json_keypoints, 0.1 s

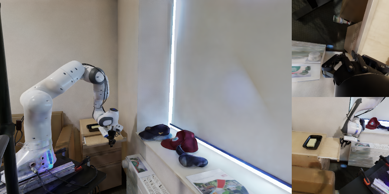R 560 10 -54, 11 21 -97, 47 85 24, 29. Camera -380 -806 543, 88 45 -13, 45 -89 2
{"arm": {"points": [546.6, -15.0, 62.5, 548.8, -11.0, -59.9, 572.0, 31.1, -48.1]}}

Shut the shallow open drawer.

{"arm": {"points": [562.9, 27.3, 60.2, 568.1, 34.8, -62.0, 594.1, 75.1, -48.2]}}
